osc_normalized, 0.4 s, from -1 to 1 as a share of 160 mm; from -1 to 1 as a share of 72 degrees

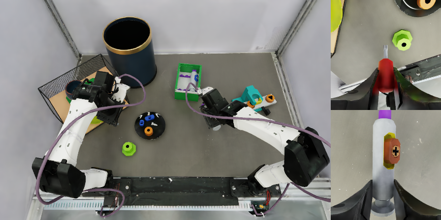R 270 -147 98, 50 9 -86, 39 -91 14, 32. L 222 265 188, 25 -10 -96, -41 -91 -1, 22. Camera -157 31 965, 48 3 -87, 1 -100 -3

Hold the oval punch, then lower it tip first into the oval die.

[-0.028, 0.107, 0.095, -0.198, -0.086, 0.018, 1.00, 0.000, 0.000, 0.000, 0.000, 0.000, 0.000, 1.00]
